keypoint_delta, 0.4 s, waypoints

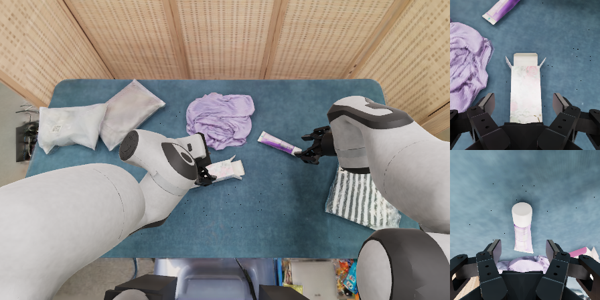R 269 786 314, -49 83 27, -49 0 -87, 59. L -47 767 238, 48 87 13, 26 0 -97, 78. Camera 873, 0 93 36, 100 0 0

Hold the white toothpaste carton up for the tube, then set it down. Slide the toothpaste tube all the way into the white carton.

R501505502494496497499497504 L502503501500501496498501504
